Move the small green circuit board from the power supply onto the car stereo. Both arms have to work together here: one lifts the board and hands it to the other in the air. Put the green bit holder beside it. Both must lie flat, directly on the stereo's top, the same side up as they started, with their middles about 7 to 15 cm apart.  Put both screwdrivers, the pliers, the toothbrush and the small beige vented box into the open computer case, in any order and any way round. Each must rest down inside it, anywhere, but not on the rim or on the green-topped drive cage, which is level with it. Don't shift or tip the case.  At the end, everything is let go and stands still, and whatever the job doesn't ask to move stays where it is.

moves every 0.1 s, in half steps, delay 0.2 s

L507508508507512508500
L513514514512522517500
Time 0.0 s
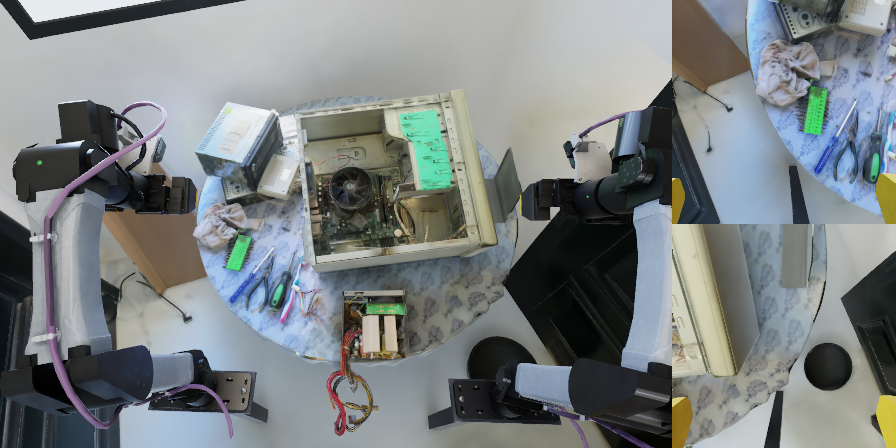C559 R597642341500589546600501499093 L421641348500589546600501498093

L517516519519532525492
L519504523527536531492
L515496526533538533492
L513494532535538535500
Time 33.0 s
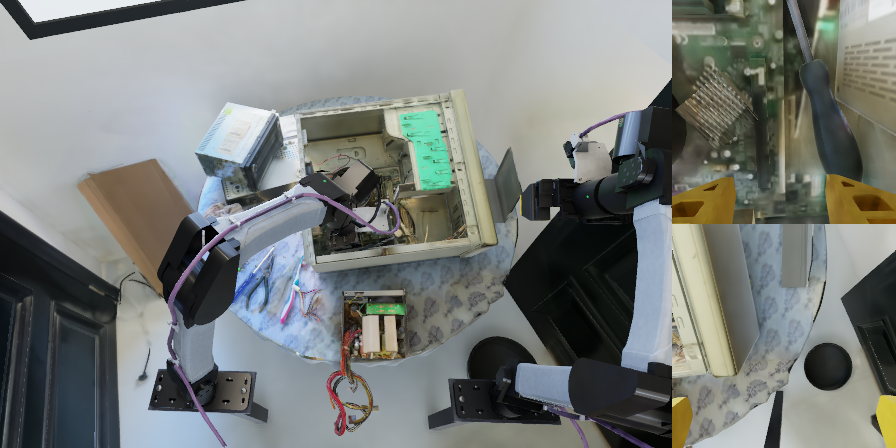C559 R597642341500589546600501499093 L509690356521594526514524404042

L481362456502454482500
L469362453504450480500
L455370456503446478500
L434400455500442481495
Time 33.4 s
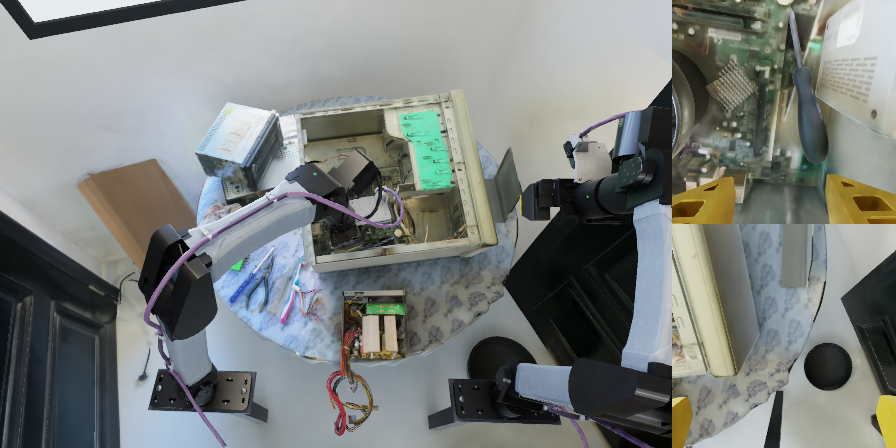C559 R597642341500589546600501499093 L509676351524593528529521407042

L423422454499442484495
L412450452495442487494
L403472451490442491500
L400482454490442489495
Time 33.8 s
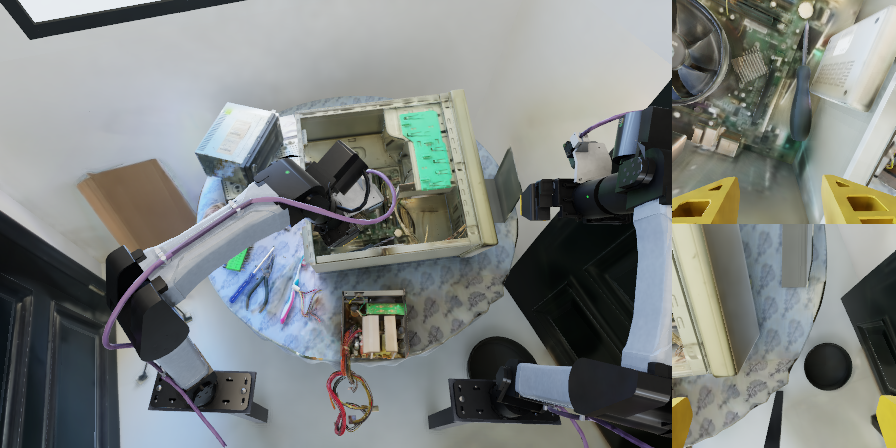C559 R597642341500589546600501499093 L503664346526590533552516416037

L395484458490440489500
L395486458492440488494
L400486456492442488495
L404498455489444487493
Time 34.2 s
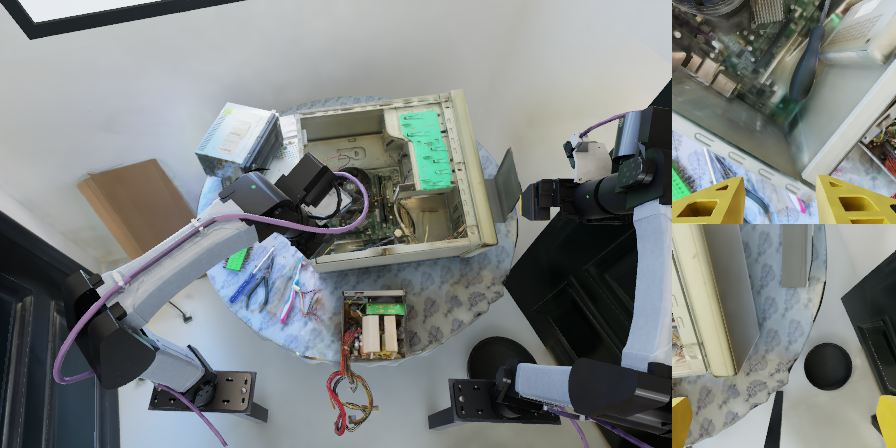C559 R597642341500589546600501499093 L490664340522592533572507431031

L407510451487444487495
L422530451483448489500
L438544449482454489500
L458540457483464489500
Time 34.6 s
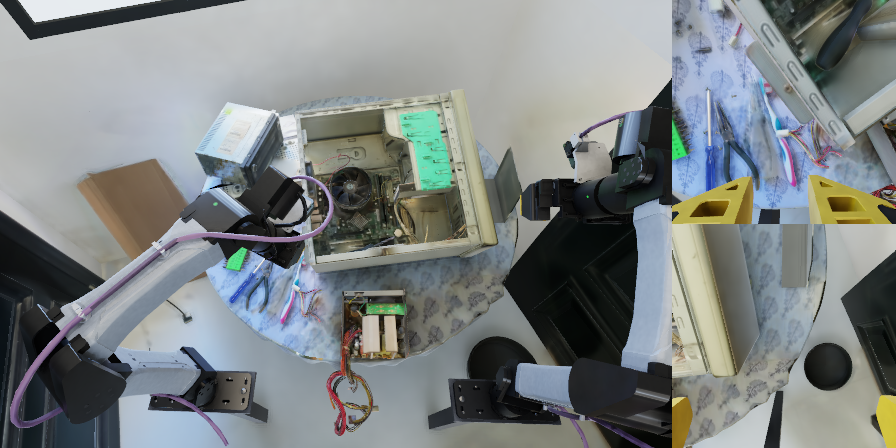C559 R597642341500589546600501499093 L476667335518593533588500453023

L478546467488470489500
L497550478492476488500
L506560481493480486500
L514562487493482486500
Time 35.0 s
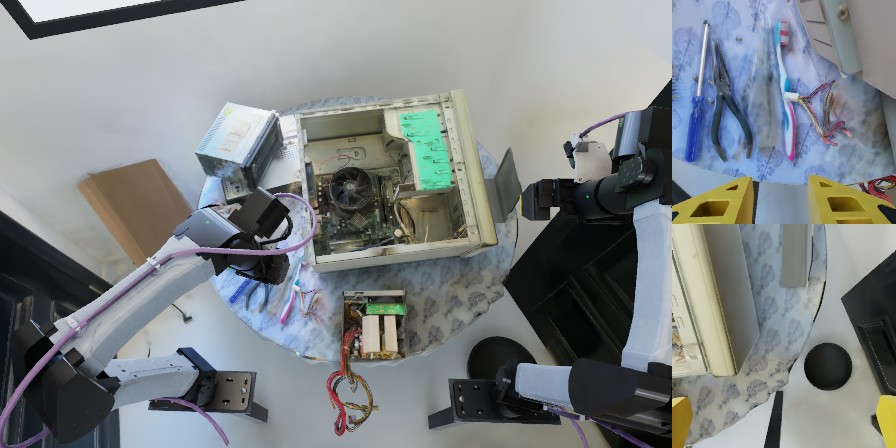C559 R597642341500589546600501499093 L468679328514596524595494469023

L521554493497486486500
L525544500499488485500
L524538502500490487500
L520522504501492491500
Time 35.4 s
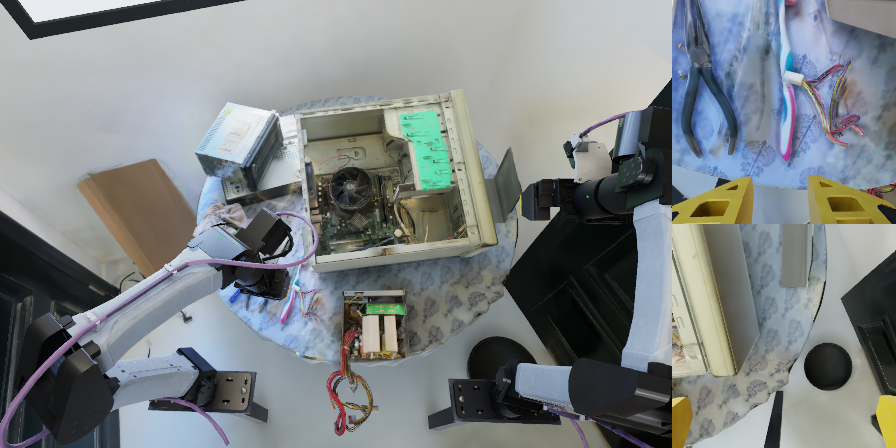C559 R597642341500589546600501499093 L468691324514597517597490476023

L518516504502494493500
L516514503502494493500
L512518498500494494500
L511516496499496496500
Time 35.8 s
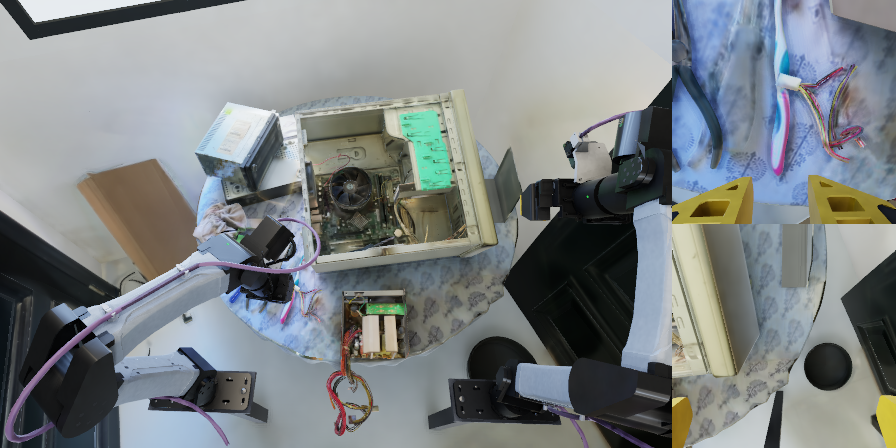C559 R597642341500589546600501499093 L470697324517597516597487480023

L512512498
L513510500501496496500
L509510497
L509510497499496496500
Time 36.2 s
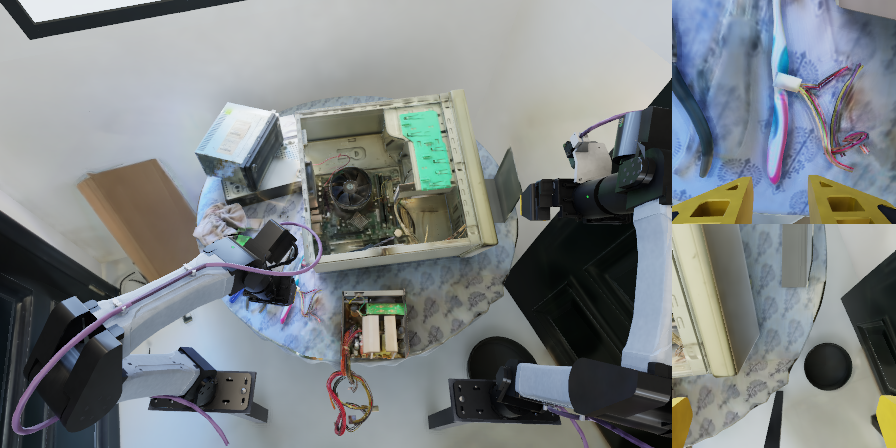C559 R597642341500589546600501499093 L470701323517597514597486481023

L508504499
L508500499
L506496500
L506494498
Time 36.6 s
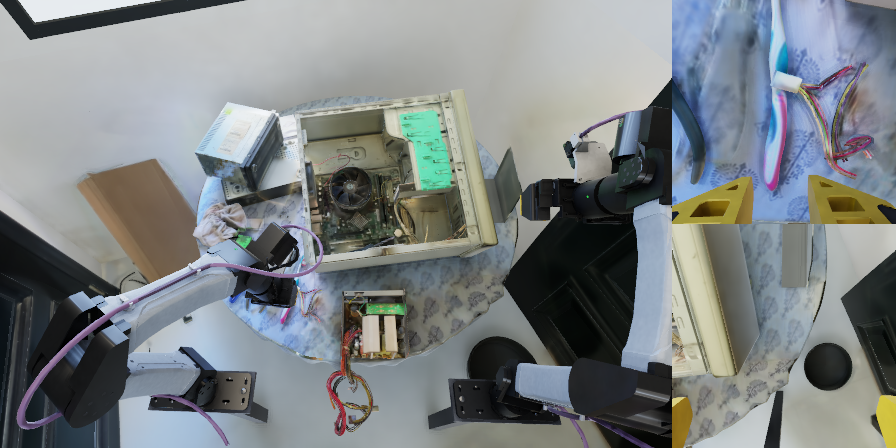C559 R597642341500589546600501499093 L471703323518598513597485482023

L504494499
L504494499
L504494499
L502494499
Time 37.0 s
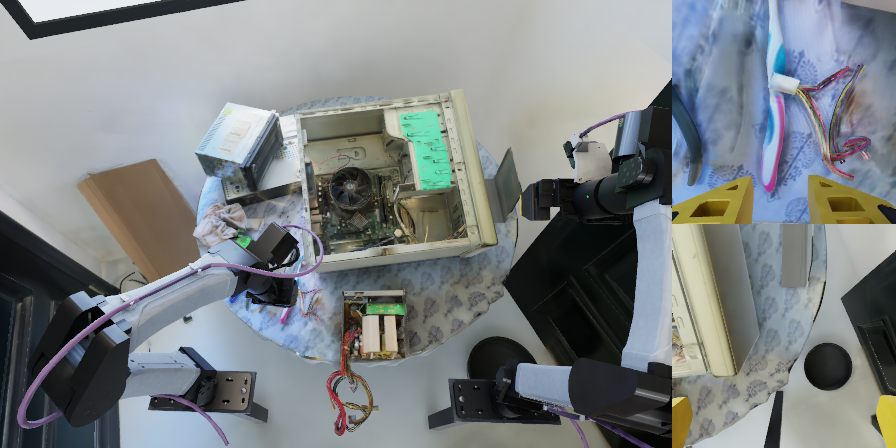C559 R597642341500589546600501499093 L471703323518597513597484483023

L500494500
L501496502
L501494502
L501496502
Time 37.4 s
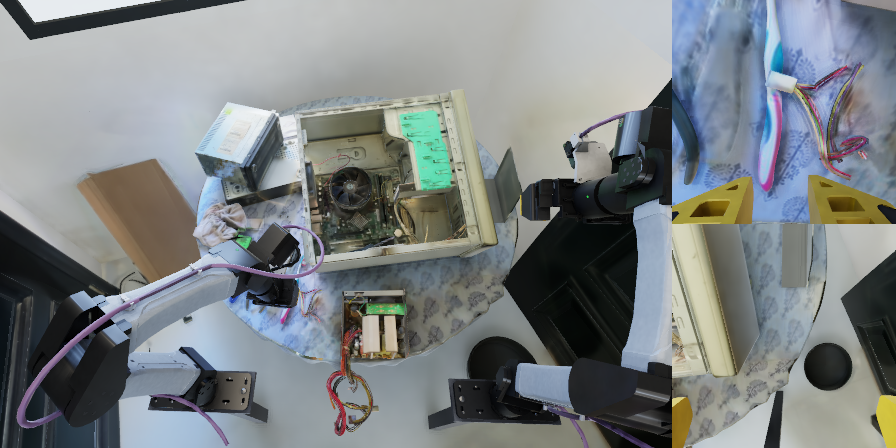C559 R597642341500589546600501499093 L471703323518597513597484483023

L499496503
L501496502
L500496500
hold
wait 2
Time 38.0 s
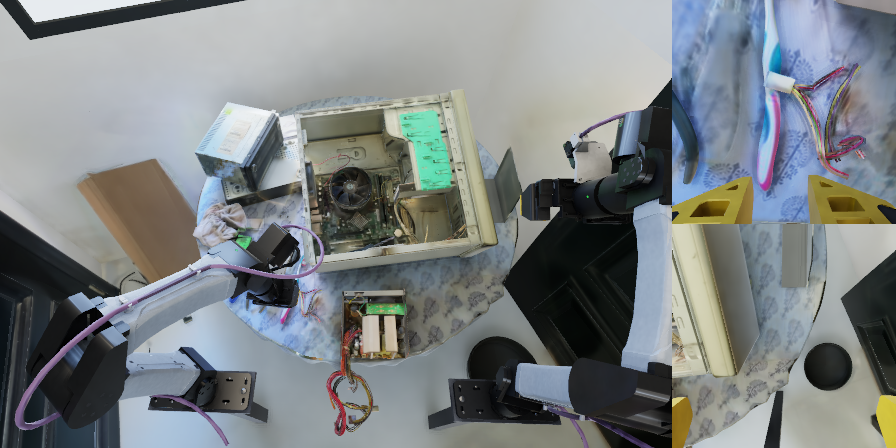C559 R597642341500589546600501499093 L472702323519597513597483483023

hold
L497524499
L496546499501504502500
L496558499
L499560504
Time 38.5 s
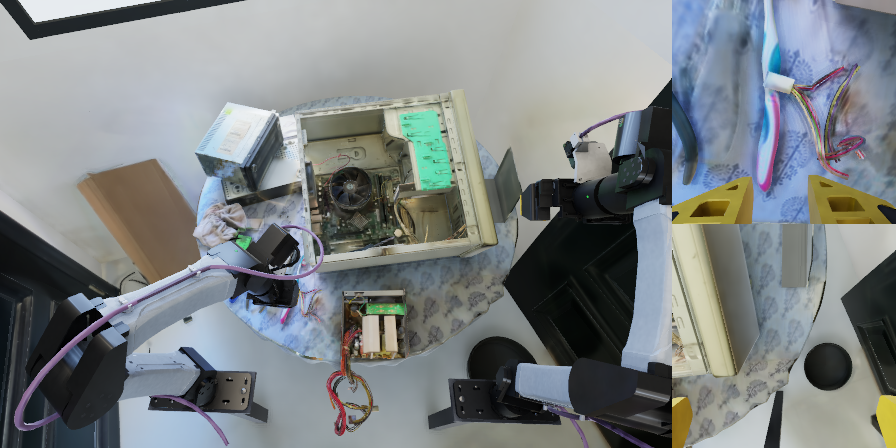C559 R597642341500589546600501499093 L471703323519597514597483483023

L505552509
L505546509
L505538509
L503532508
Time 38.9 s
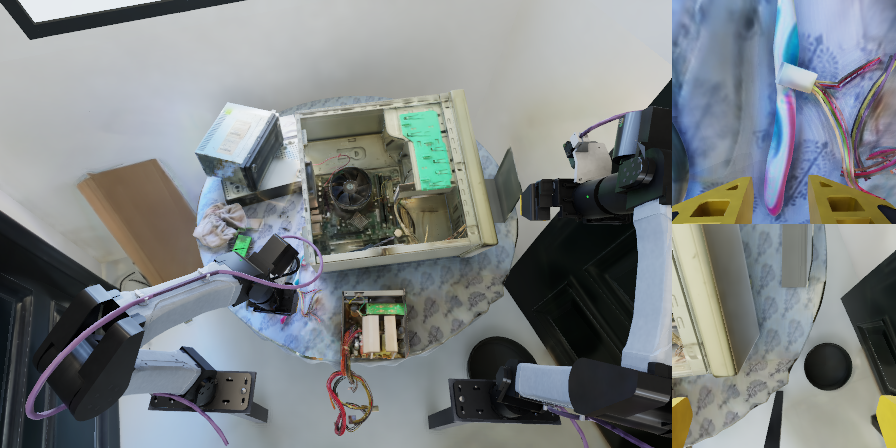C559 R597642341500589546600501499093 L471711321519597513597484483023

L502524506
L501518504
L499516503
L498516501
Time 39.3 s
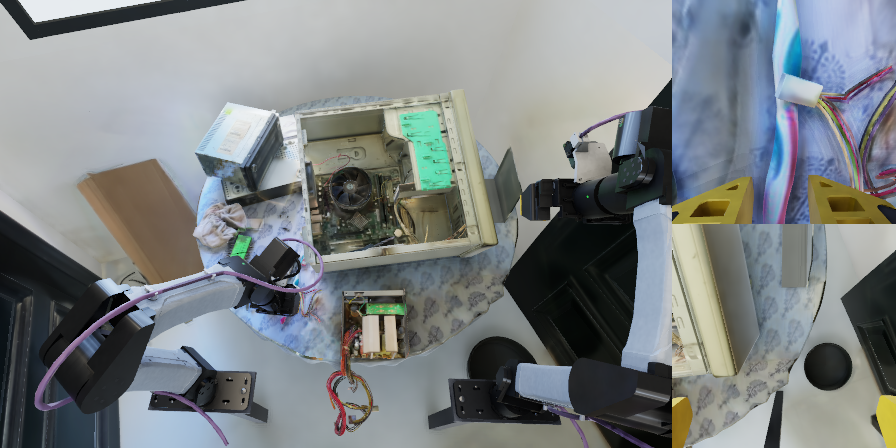C559 R597642341500589546600501499093 L471714322520597514597483483023

L496516499499504503494
L495516498497504503494
L495512498499504503489
L497508499499502503490
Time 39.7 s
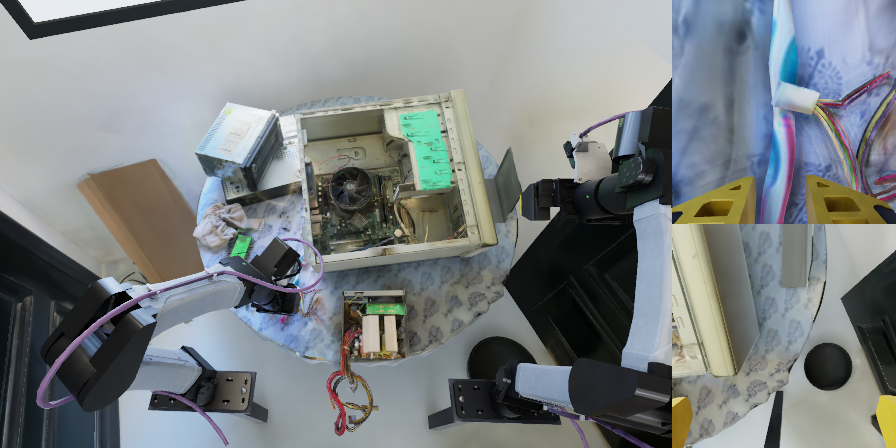C559 R597642341500589546600501499093 L472715323520597515597483482019

L499504498500502500492
L497504499498500501493
L497504499498500501495
L499504498498500501495
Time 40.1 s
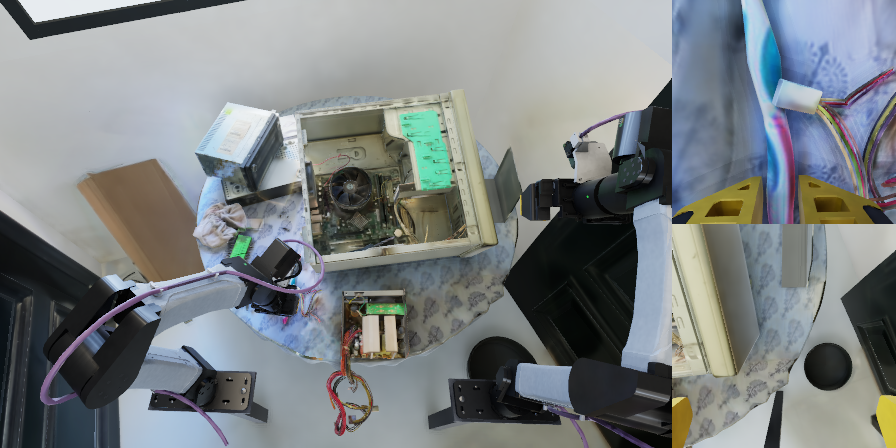C559 R597642341500589546600501499093 L472715323520597514597483481014

L486502503498500501504
L470500506
L465478503
L463458496
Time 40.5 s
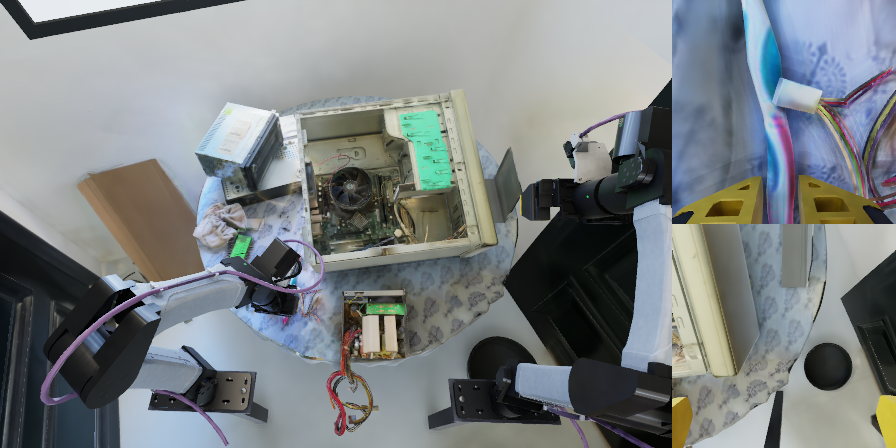C559 R597642341500589546600501499093 L471715323520597514596483480014

L468426488501502504500
L473400484
L480374496510498505500
L482364504515494507500
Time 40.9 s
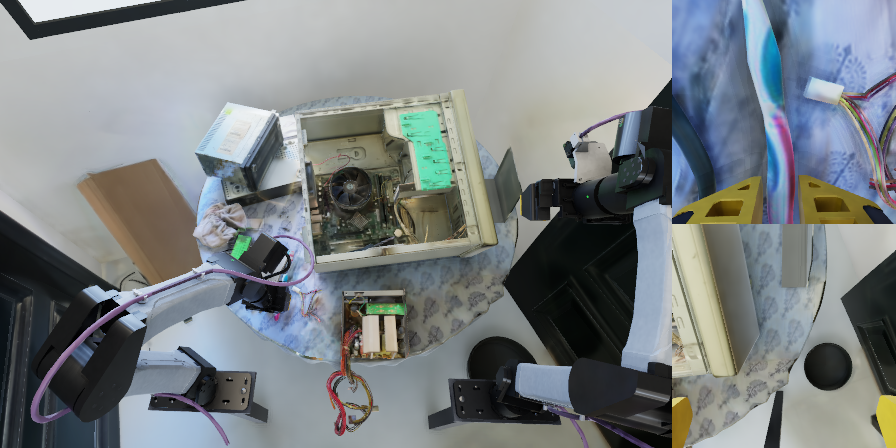C559 R597642341500589546600501499093 L467711323520597515596483480014

L479358507519492512500
L478358510522488516500
L475356508520496514500
L474356509519502512500
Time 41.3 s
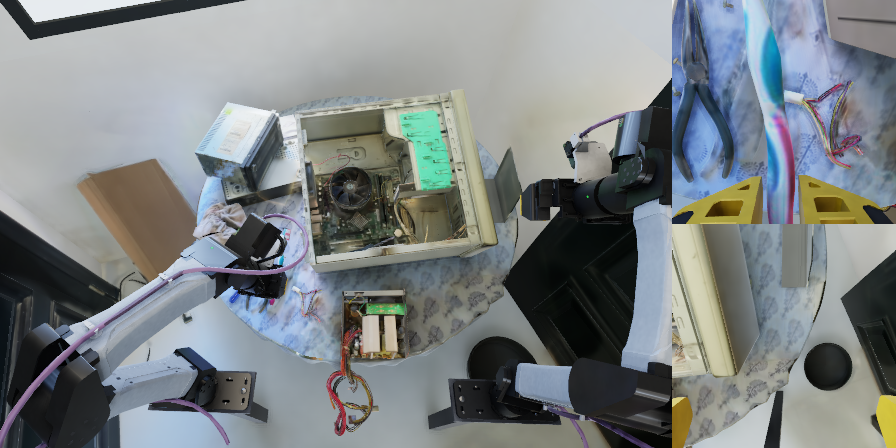C559 R597642341500589546600501499093 L467691327521595524596485478014

L472370505515510512500
L473388501510520511500
L472432493502516512500
L473466488498508511500
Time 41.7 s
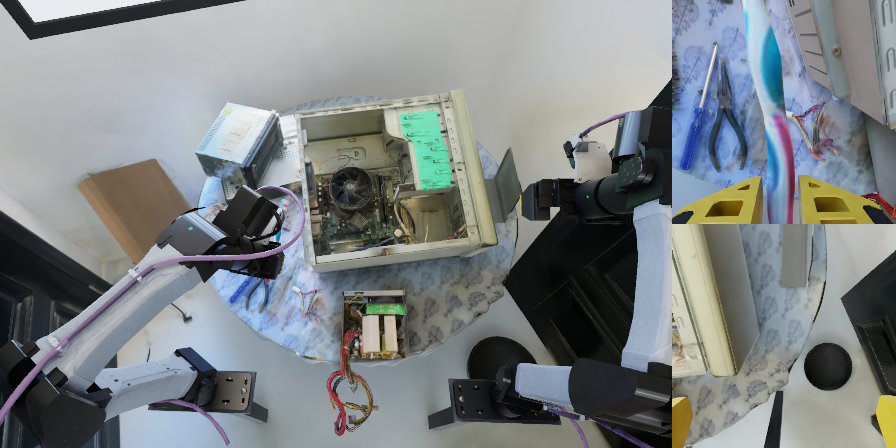C559 R597642341500589546600501499093 L468670331520592534596489473014

L480488484494504508500
L485488486
L487484492
L489482493
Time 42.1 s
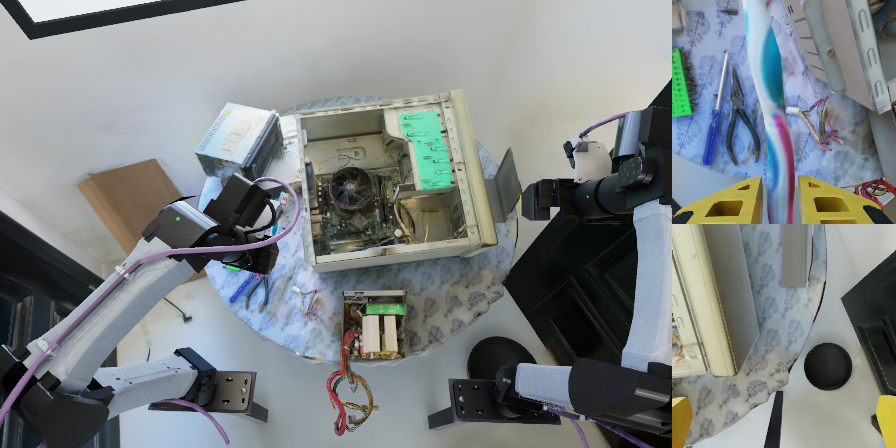C559 R597642341500589546600501499093 L466665331518593533594493468014

L492484494
L495486498
L495492498
L497494499
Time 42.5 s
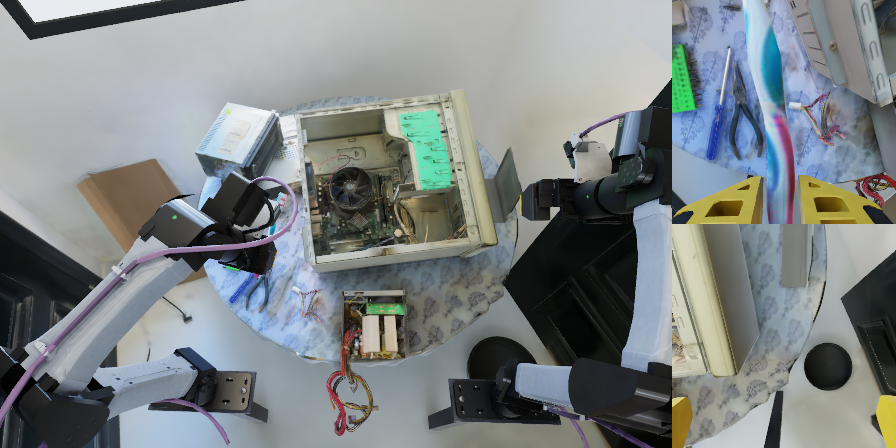C559 R597642341500589546600501499093 L465664330517593532594494468014

L498494501
L500494500
L500494500
L500496500
hold
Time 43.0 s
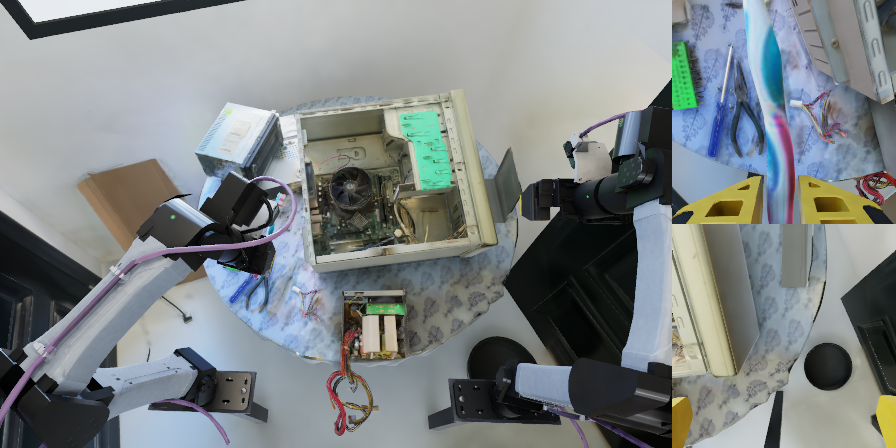C559 R597642341500589546600501499093 L465664329517593532594494468014

hold
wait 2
L528496514506514504500
L555490524509526508500
L578488537512538511500
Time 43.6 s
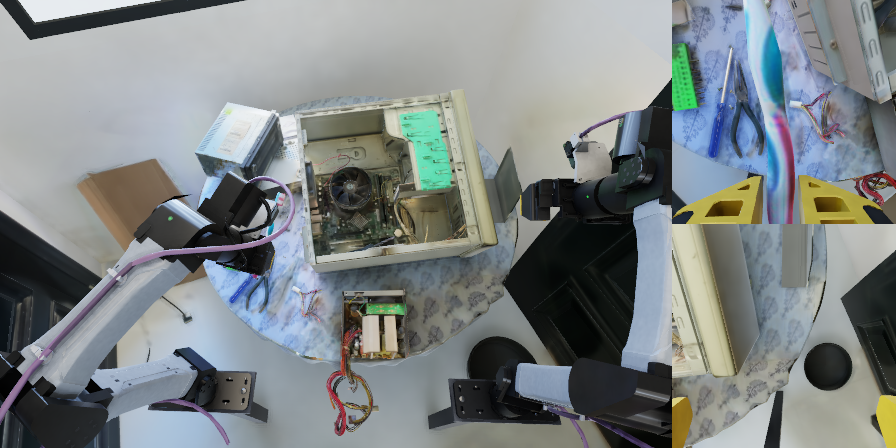C559 R597642341500589546600501499093 L465663329518593533594494468014

L589494544512544515500
L568500538510534511500
L571496541514536510500
L576494544516538509500
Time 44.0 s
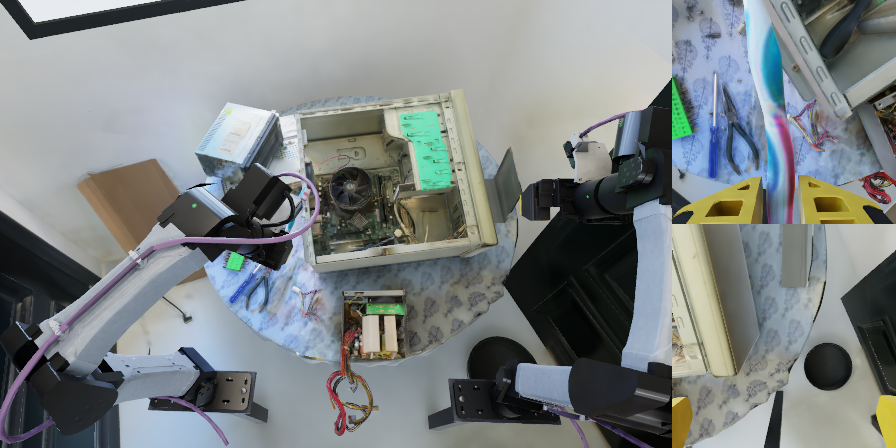C559 R597642341500589546600501499093 L475661332519593533588499453014

L569496540513534508500
L576498542513536508500
L580498542514540510500
L572498537513534508500
